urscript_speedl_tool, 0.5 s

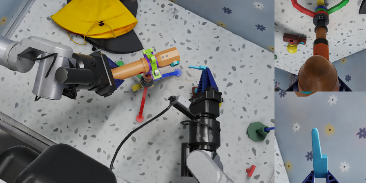R 206 1043 257, 1 16 99, 44 -88 14, 15. L -54 1008 239, 44 89 15, -32 0 95, 40. Camera 1317, 0 98 18, 100 0 0

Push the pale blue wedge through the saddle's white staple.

speedl(in_tool([0.110, 0.026, -0.004, -0.11, 0.47, -0.49]), a=5) # right
rq_move(255) # right
speedl(in_tool([0.000, 0.000, 0.000, 0.00, 0.00, 0.00]), a=5) # left
rq_move(255) # left
